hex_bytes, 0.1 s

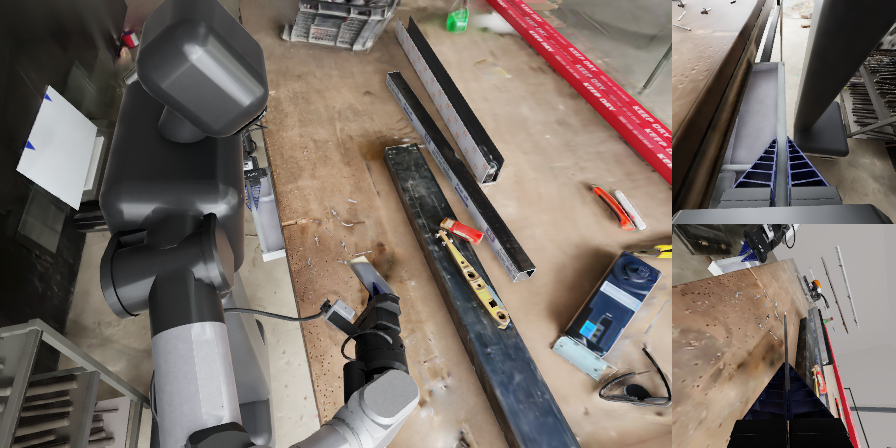R 81 776 444, -6 31 95, 47 -83 30, 4. L -243 940 802, 24 60 -76, -95 0 -30, 14. Camera 871, 0 79 62, 100 0 0

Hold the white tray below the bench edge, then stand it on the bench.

800800800800800800FFF800800800800800800FFF
